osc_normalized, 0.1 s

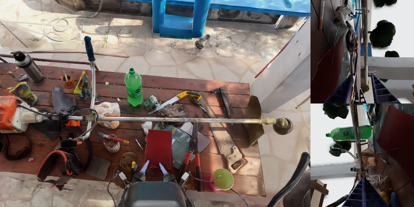R 328 -67 101, 93 37 -4, -5 1 -100, 2. L 334 2 108, 92 -40 -3, 3 0 100, 35. Camera 57 -19 1254, 49 -2 -87, -2 -100 1

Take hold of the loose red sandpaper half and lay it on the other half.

[-0.033, -0.029, -0.041, 0.003, 0.011, 0.025, 1.00, -0.062, 0.048, 0.012, 0.009, -0.005, -0.045, -0.32]
